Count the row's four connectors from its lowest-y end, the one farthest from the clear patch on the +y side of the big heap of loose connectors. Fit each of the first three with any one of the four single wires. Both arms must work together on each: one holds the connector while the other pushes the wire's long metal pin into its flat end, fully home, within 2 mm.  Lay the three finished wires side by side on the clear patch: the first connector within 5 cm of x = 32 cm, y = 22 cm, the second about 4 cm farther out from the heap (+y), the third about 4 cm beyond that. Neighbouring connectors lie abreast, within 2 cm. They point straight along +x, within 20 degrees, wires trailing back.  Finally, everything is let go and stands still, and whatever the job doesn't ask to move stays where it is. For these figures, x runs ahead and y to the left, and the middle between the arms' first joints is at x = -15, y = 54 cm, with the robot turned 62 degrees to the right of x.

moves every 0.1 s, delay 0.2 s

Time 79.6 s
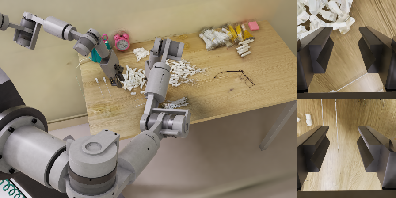C554 R502770457494599515539516409033e503696370 L468789487526596510484514402030e374702504

L519500497503488493500e513491497
L519499497502488492500e512492496
L518500497501489491500e511492497
L517500496501490491500e511492497
L516500496501491492500e511492496
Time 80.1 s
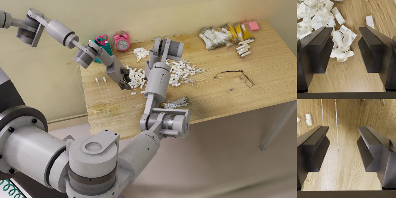C554 R502770457494599515539516409033e503696370 L477790485536591521511518402030e381698503

L516500497500492492500e511492496
L515500495499492492500e510493496
L513500496499493492500e509493496
L513500496499494492500e508494496
L512500496499494493500e508494496
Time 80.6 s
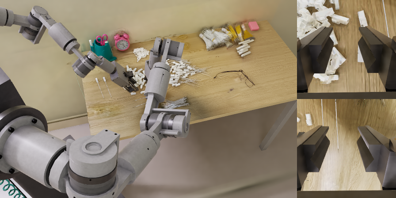C554 R502770457494599515539516409033e503696370 L485790483546585527530514406030e386694501

L510500496499495494500e508494496
L509500496498496494500e507494497
L508500497498496494500e506495498
L507501497498496495500e505496497
L506501498498497496500e505496497
